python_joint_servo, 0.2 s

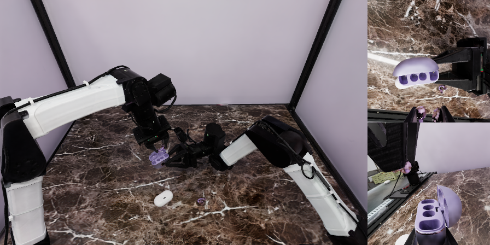R joints 47 145 82 70 -73 23, 278 74 97, -42 90 4, 86 42 -28, 27. L joints -48 110 108 -76 4 -73, 265 91 180, 7 -20 -98, 42 -88 21, 28. Camera -179 13 651, 77 0 -64, 0 -100 -1
right.servo_j([0.816, 2.531, 1.435, 1.217, -1.277, 0.404])
right.gripper.move(0.027)
left.servo_j([-0.835, 1.928, 1.888, -1.332, 0.071, -1.277])
left.gripper.move(0.028)

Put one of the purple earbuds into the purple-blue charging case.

right.servo_j([0.815, 2.535, 1.432, 1.224, -1.278, 0.404])
right.gripper.move(0.000)
left.servo_j([-0.830, 1.957, 1.878, -1.312, 0.041, -1.359])
left.gripper.move(0.024)
